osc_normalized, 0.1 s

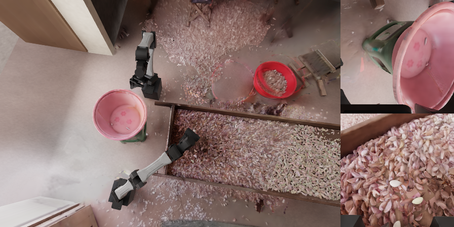R 385 11 350, 34 63 -70, 88 -48 0, 31. L -56 284 440, -14 -53 -83, -22 -80 55, 59. Camera 299 -158 1476, -6 28 -96, 98 22 0

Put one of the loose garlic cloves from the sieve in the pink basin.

[-0.001, -0.002, -0.007, 0.000, 0.000, 0.000, 0.17, 0.000, 0.000, 0.000, 0.000, 0.000, 0.000, -0.60]
